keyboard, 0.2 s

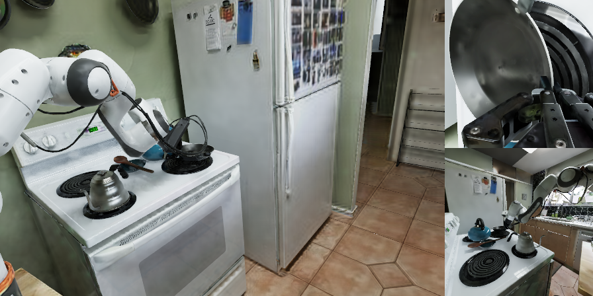R -227 487 1171, 33 83 46, -46 56 -69, 4. Camera 555, -3 37 93, 100 8 0

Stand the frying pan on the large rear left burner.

> r2 x4
